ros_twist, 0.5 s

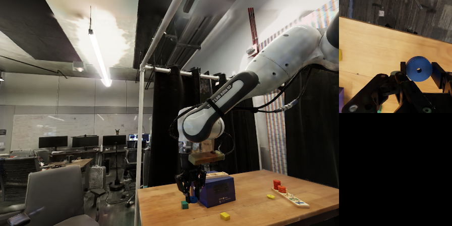R 423 207 142, 0 0 -100, -10 100 0, 37. Camera -63 498 392, 91 -40 14, -39 -92 -4

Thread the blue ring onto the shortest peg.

twist: {linear: {x: 0.124, y: -0.313, z: -0.042}, angular: {x: 0.01, y: 0.00, z: -0.35}}
gripper: {position: 0.000}
